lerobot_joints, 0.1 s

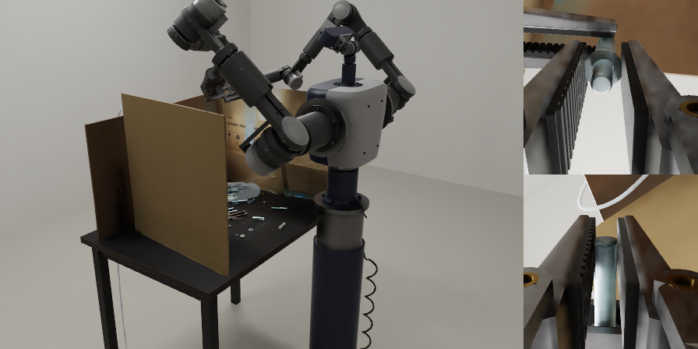R joints 42 83 108 101 112 45 -36, 593 -15 478, 51 83 -23, -56 12 -82, 10. L joints 133 -78 22 92 -91 -38 -73, 561 20 505, 68 -50 -54, 43 86 -25, 15. Camera -712 1445 870, 55 -76 -34, -81 -59 0
{"right_j1.pos": 42.0, "right_j2.pos": 83.4, "right_j3.pos": 107.5, "right_j4.pos": 101.3, "right_j5.pos": 112.2, "right_j6.pos": 45.5, "right_j7.pos": -35.6, "right_grip.pos": 13, "left_j1.pos": 132.7, "left_j2.pos": -77.7, "left_j3.pos": 22.1, "left_j4.pos": 91.7, "left_j5.pos": -91.5, "left_j6.pos": -37.8, "left_j7.pos": -73.2, "left_grip.pos": 21}

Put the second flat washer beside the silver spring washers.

{"right_j1.pos": 41.9, "right_j2.pos": 83.4, "right_j3.pos": 107.4, "right_j4.pos": 101.1, "right_j5.pos": 112.6, "right_j6.pos": 45.0, "right_j7.pos": -35.5, "right_grip.pos": 0, "left_j1.pos": 132.1, "left_j2.pos": -77.2, "left_j3.pos": 22.1, "left_j4.pos": 92.3, "left_j5.pos": -91.9, "left_j6.pos": -38.0, "left_j7.pos": -73.1, "left_grip.pos": 16}
